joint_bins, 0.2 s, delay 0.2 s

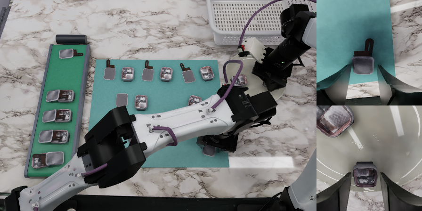R joints -5 122 90 -56 -8 -73, 395 -343 23, 4 14 -99, 93 -37 -2, 48. L joints -67 146 130 -70 -7 -54, 190 -149 18, 15 -2 -99, -22 -98 -1, 45. Camera 7 3 704, 40 0 -92, 2 -100 1

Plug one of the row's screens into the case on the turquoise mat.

128 128 128 128 128 128 80 128 128 128 128 128 129 73
